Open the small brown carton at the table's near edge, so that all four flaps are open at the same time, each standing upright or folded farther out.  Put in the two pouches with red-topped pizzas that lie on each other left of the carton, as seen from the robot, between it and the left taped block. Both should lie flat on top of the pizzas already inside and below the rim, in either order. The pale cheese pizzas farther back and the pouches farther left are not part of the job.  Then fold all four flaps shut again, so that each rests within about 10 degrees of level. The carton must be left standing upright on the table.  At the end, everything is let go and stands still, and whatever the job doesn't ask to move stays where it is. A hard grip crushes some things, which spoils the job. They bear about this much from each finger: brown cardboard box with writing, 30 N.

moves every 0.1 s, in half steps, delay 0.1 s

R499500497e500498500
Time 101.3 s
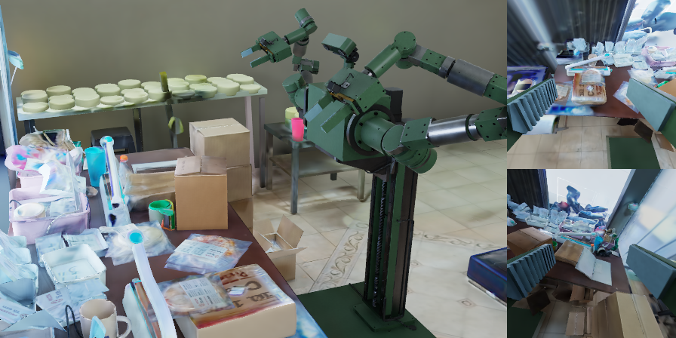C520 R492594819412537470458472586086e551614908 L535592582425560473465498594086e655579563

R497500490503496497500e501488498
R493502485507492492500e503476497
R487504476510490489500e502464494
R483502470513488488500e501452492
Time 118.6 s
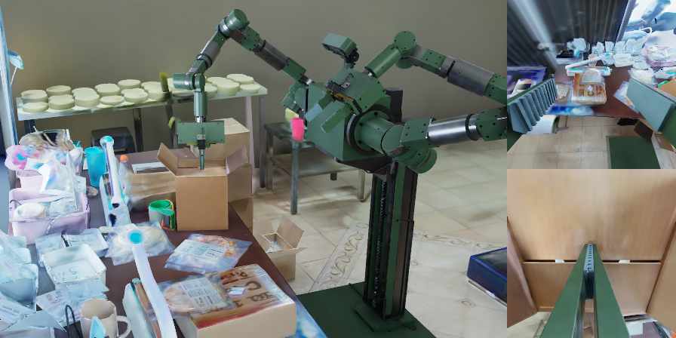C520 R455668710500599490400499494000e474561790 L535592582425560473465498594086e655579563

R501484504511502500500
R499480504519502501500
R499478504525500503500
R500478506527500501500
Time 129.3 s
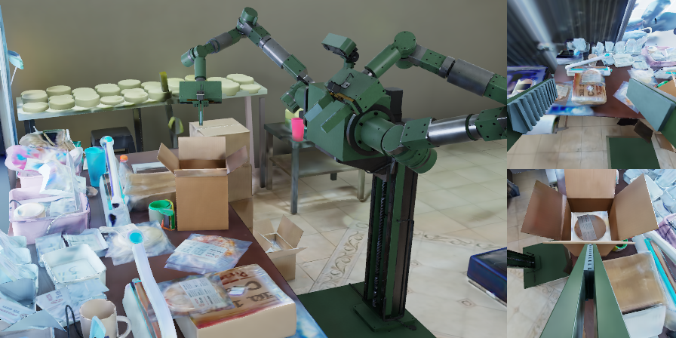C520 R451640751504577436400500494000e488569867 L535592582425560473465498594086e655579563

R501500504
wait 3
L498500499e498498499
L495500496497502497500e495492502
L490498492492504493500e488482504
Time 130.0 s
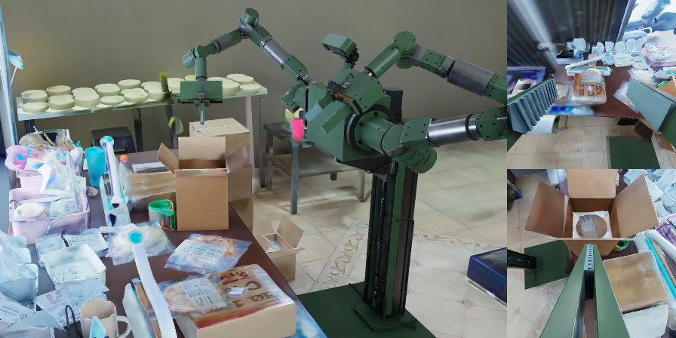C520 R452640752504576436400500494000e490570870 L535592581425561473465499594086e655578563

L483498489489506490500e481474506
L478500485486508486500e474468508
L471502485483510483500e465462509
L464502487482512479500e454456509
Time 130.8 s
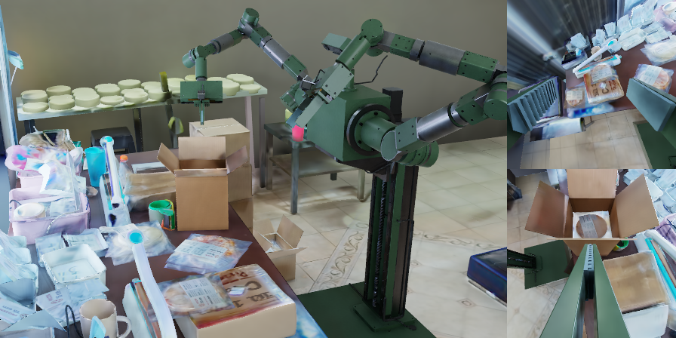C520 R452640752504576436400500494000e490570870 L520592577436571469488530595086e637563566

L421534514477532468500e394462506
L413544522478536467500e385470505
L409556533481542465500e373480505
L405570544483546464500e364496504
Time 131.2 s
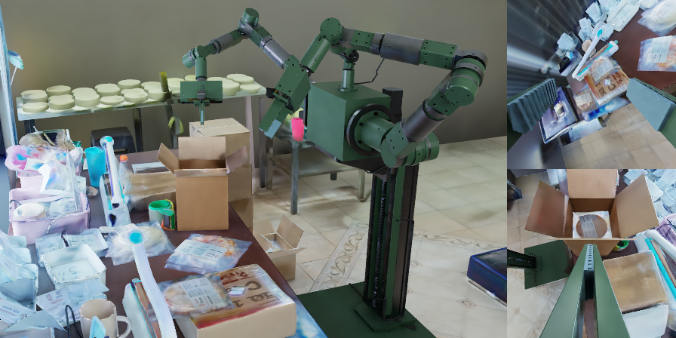C520 R452640752504576436400500494000e490570870 L503599580447580471522546586086e614556568

L404582554487548465500e356510505
L405600568491552465500e351526506
L410608578495554466500e350542507
L418616585499554468500e354556511
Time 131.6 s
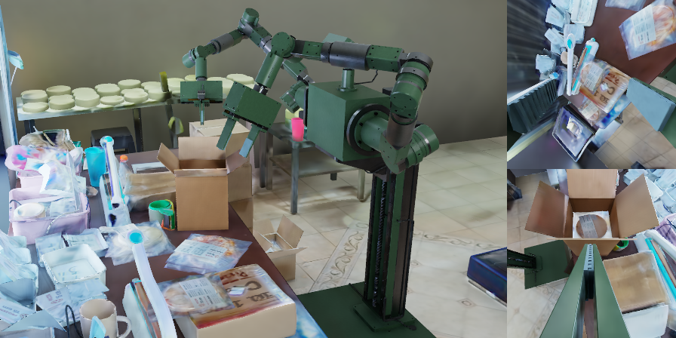C520 R452640752504576436400500494000e490570870 L483616593459589481563543565086e585559569

L429626596503556469500e359572513
L441634604508556471500e366588513
L452634608514554473500e377600515
L467630609518552475500e391604520
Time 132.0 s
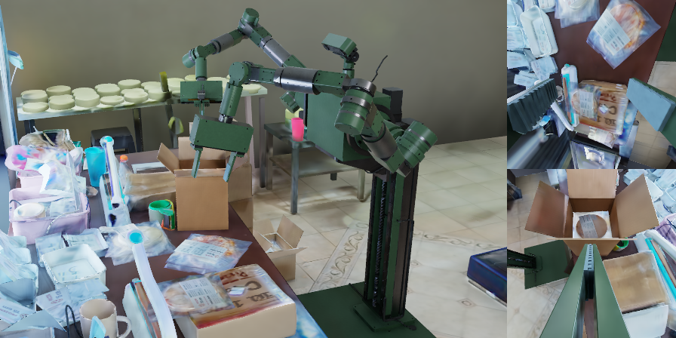C520 R452640752504576436400500494000e490570870 L468641613475597498592524531086e556575571

L479626610519548477500e404608523
L489620607522544480500e418612526
L497610601523540483500e434610525
L506598596524536485500e445604527
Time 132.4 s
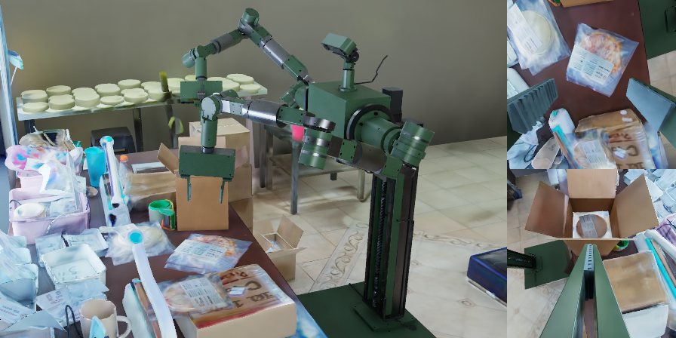C520 R452640752504576436400500494000e490570870 L464667636494598519600507498086e536597576

L513588588524532487500e456598527
L513574575521526489500e467588526
L513562564519520490500e475576523
L513548552515516493500e483560517
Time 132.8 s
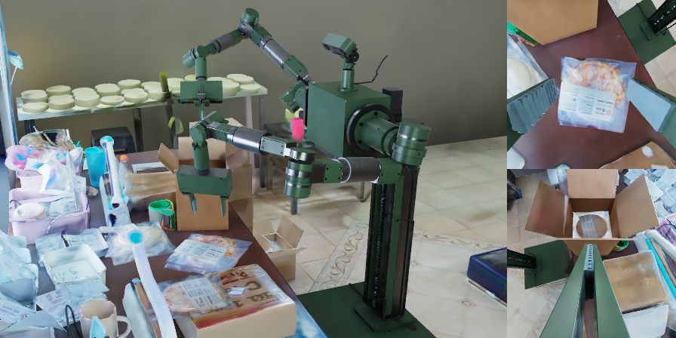C520 R452640752504576436400500494000e490570870 L465684654508593535597501475086e527616581

L510534536512510496500e490542511
L506518519507506498500e495524507
L504506508e497508503
hold
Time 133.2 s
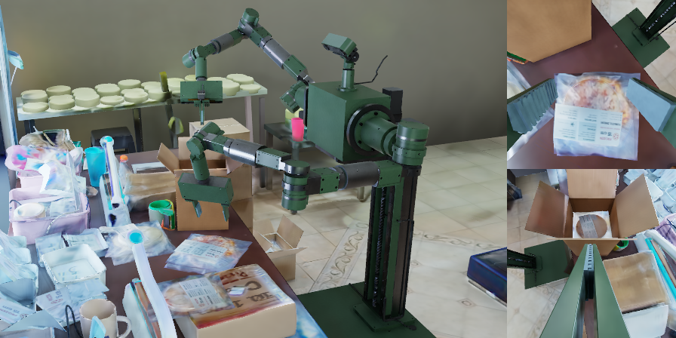C520 R452640752504576436400500494000e490570870 L467690660514590541595500468086e525625584

hold
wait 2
L501512504500500500484
L503522510500500500484
L504526512500500500494
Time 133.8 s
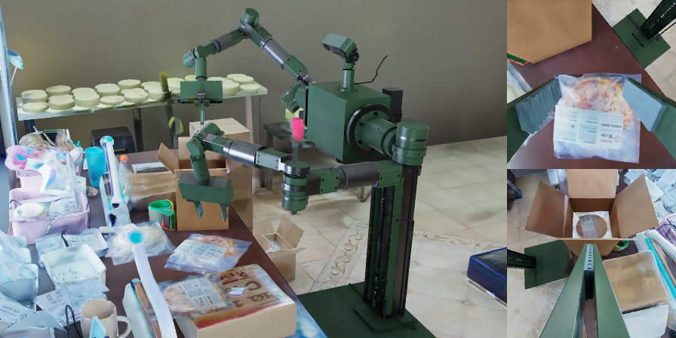C520 R452640752504576436400500494000e490570870 L467691661514590541595500468074e525625584

L504526512500502500500
L504524512
L504524512
L504516508
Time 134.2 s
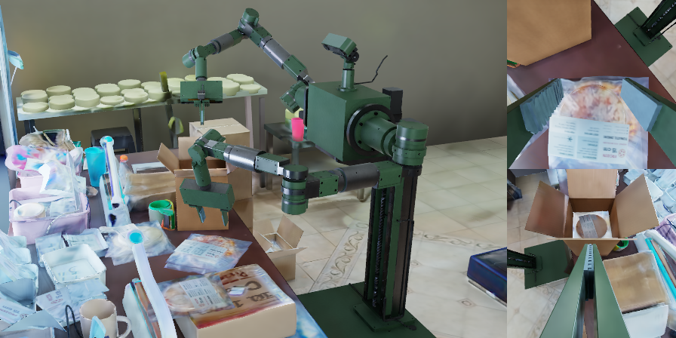C520 R452640752504576436400500494000e490570870 L468696664514590541595500467071e524628585

L504516508501502498500
L503522510
L504526512
L504524512
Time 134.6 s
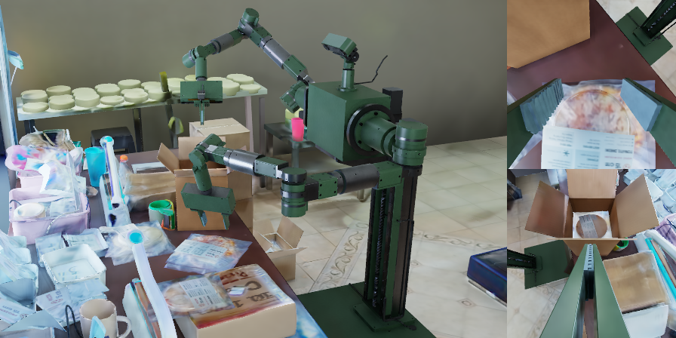C520 R452640752504576436400500494000e490570870 L469700666515590541594499467071e524631586

L504524512500502500500
L504526512
L502516507
L502516505
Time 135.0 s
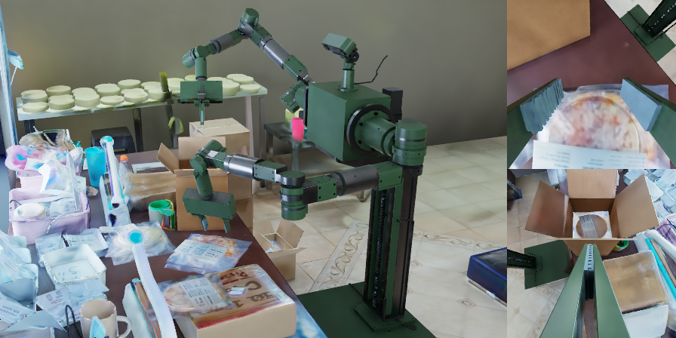C520 R452640752504576436400500494000e490570870 L470705668515590541594499466071e523633588

L502524505
L502528505
L502528505
L502528507
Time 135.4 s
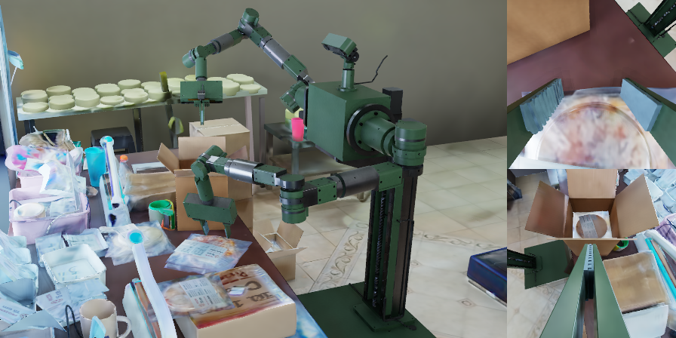C520 R452640752504576436400500494000e490570870 L470710669515590541594499466071e523636588

L502516505
L499504491500502500508
L491500478500500500508
L495500485
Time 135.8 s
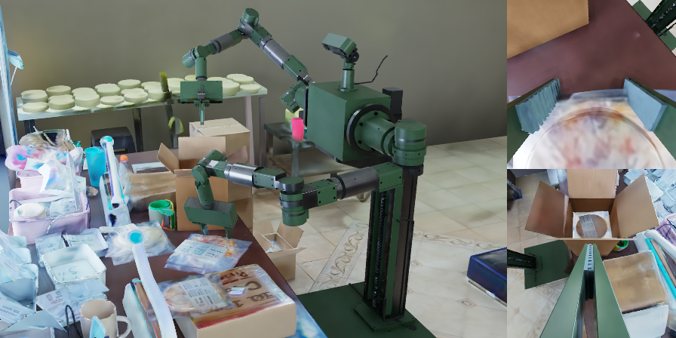C520 R452640752504576436400500494000e490570870 L470713669515590541594500465077e523638589

L504500484
L508500477
L508500473
L508500473
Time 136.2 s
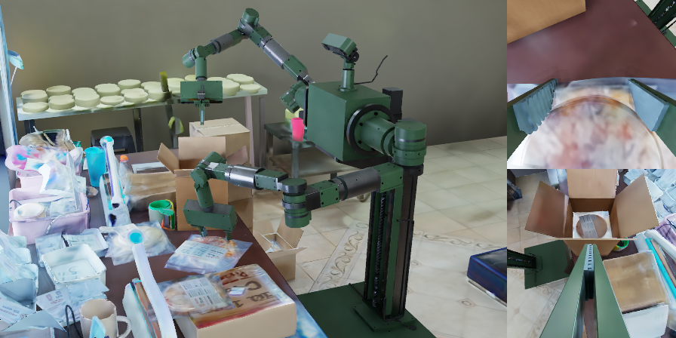C520 R452640752504576436400500494000e490570870 L470713664515590541594500466079e525638586

L510500474
L510502474
L508500479
L503500486
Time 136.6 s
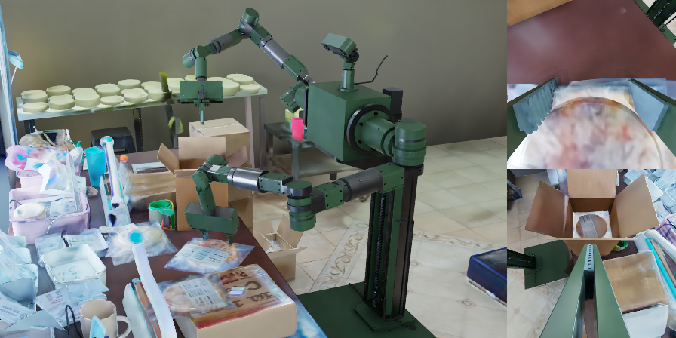C520 R452640752504576436400500494000e490570870 L472714659515590541594500466079e527638582

L498500489
L498490495500500500495
L501480503500500500495
L495458490498500499494
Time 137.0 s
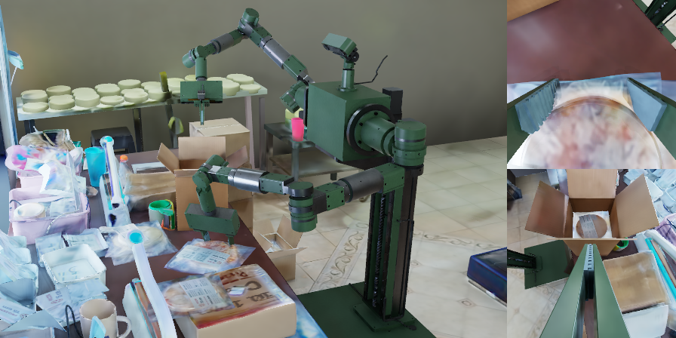C520 R452640752504576436400500494000e490570870 L472713657516590541594499466076e528637580

L489436472500500500495
L485454476495514507504
L487478483489528513505
L487484489488530515500
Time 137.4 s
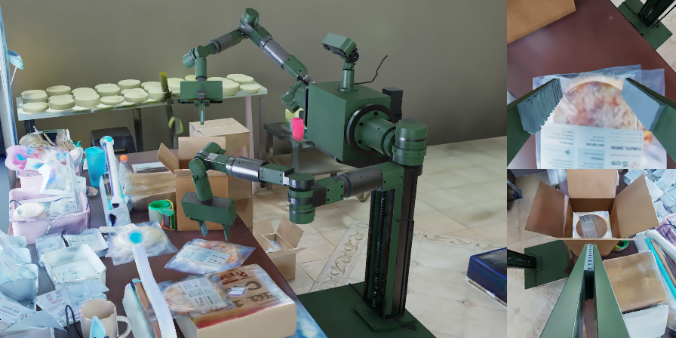C520 R452640752504576436400500494000e490570870 L470703653515591538591501459075e528631580

L487486489488530515500
L488486487488530515500
L488486487488530515500
L488486487488530515500
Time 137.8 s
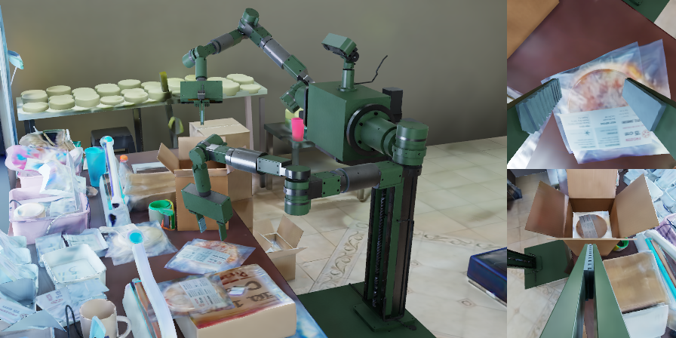C520 R452640752504576436400500494000e490570870 L467700650512596526579507439076e525627583

L487486489489530513500
L487486489489530513500
L488486487488530515500
L488484487488530515500
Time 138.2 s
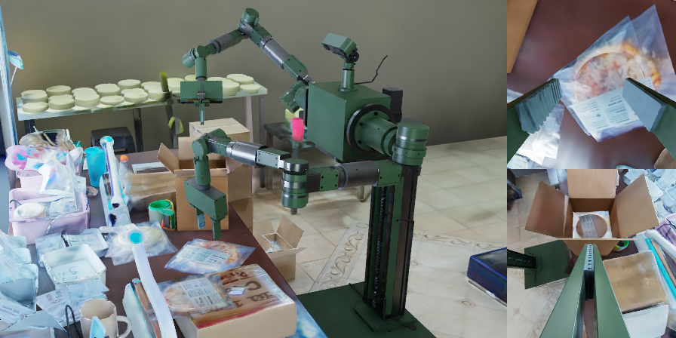C520 R452640752504576436400500494000e490570870 L464697647506599515561508421076e524623585

L487484489488530515500
L486486486488530515500
L486486486488530515500
L487486489488530515500
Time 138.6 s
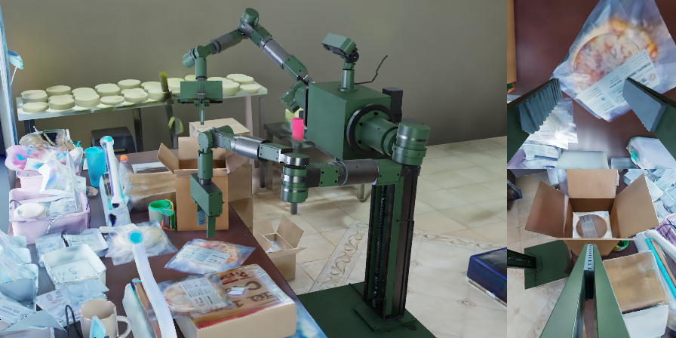C520 R452640752504576436400500494000e490570870 L462694644498600505540506408076e525619585

L487486489489530513500
L488486487489530513500
L486484486488530515500
L492490493495516509500
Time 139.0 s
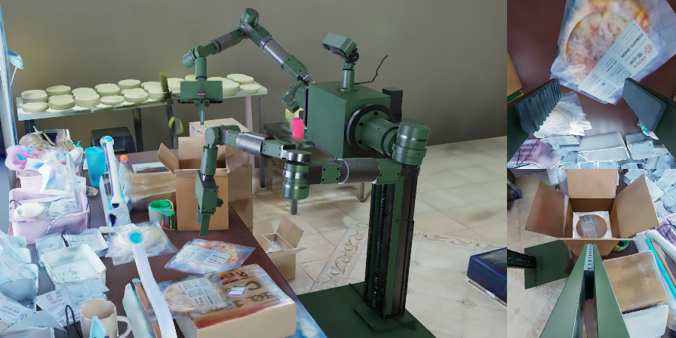C520 R452640752504576436400500494000e490570870 L459691642488599498517500401076e526617584

hold
hold
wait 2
L493510502500512500494
L485520505500524500494
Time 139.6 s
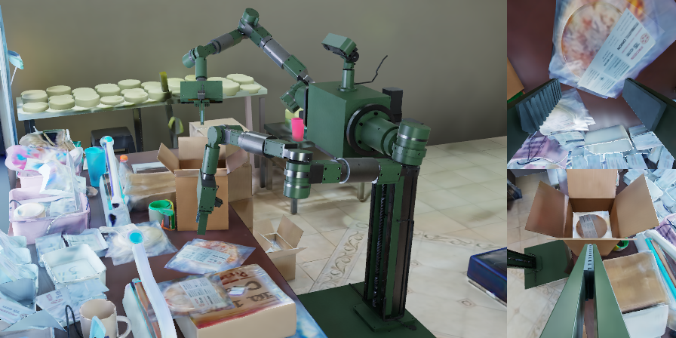C520 R452640752504576436400500494000e490570870 L458690641485599498510499401074e526616583

L488516504500518500500
L490516505500518500500
L485520505500524500500
L488516504500518500500
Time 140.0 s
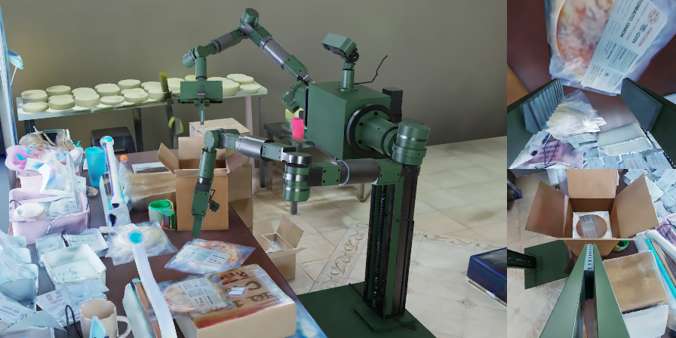C520 R452640752504576436400500494000e490570870 L455694642484599500494499400071e526619583

L488516504500518500500
L485520505500524500500
L490516505500518500500
L490516505500518500500
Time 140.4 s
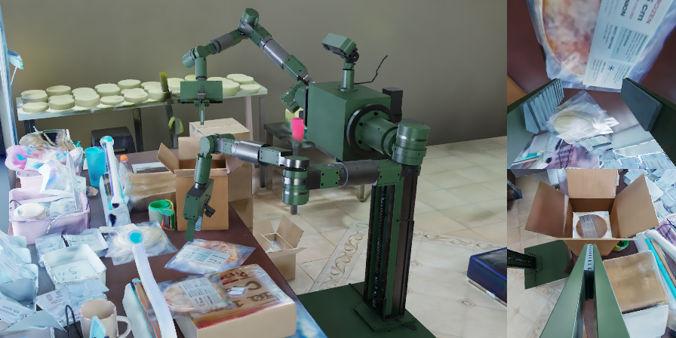C520 R452640752504576436400500494000e490570870 L451697643484599502478499402071e525622585

L485522507500524500500
L488518504500518500500
L490518505500506500500
L488522504
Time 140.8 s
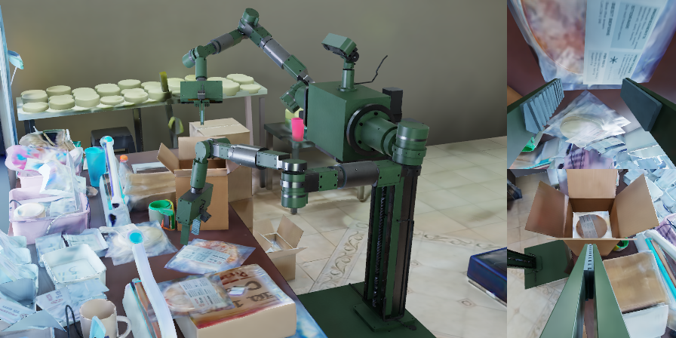C520 R452640752504576436400500494000e490570870 L448701644484599504466498406071e523624586

L488524504
L487524506
L490520505
L495522502
